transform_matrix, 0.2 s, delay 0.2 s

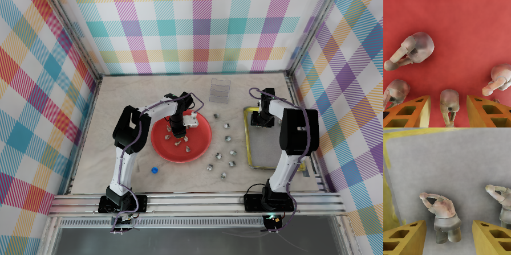R 384 -330 21, 21 -3 -98, -17 -99 0, 42. L 347 80 22, 0 0 -100, -96 -29 0, 33. Camera -168 -3 946, 50 2 -86, -1 -100 -2
right matrix: 0.963 -0.168 0.211 0.384 -0.165 -0.986 -0.033 -0.330 0.213 -0.003 -0.977 0.021; gripper: 0.042
left matrix: 0.293 -0.956 -0.004 0.347 -0.956 -0.293 0.002 0.080 -0.003 0.003 -1.000 0.022; gripper: 0.033

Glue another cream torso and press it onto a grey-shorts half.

right matrix: 0.963 -0.169 0.211 0.384 -0.166 -0.986 -0.034 -0.330 0.213 -0.002 -0.977 0.021; gripper: 0.043
left matrix: 0.293 -0.956 -0.011 0.345 -0.956 -0.293 0.010 0.081 -0.012 0.007 -1.000 0.022
